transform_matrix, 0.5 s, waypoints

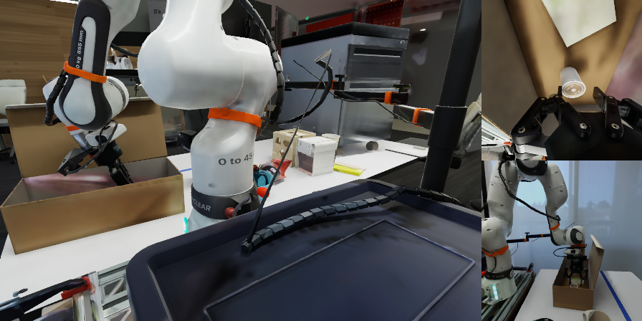R 387 94 58, -4 -38 -92, 99 -15 1, 61. Camera -372 213 376, 79 -54 -31, -56 -83 0
matrix: 0.138 0.989 -0.045 0.387 0.914 -0.145 -0.378 0.094 -0.380 0.011 -0.925 0.058; gripper: 0.061

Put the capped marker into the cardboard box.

matrix: 0.314 0.937 -0.150 0.343 0.810 -0.347 -0.472 -0.015 -0.495 0.026 -0.869 0.167; gripper: 0.037
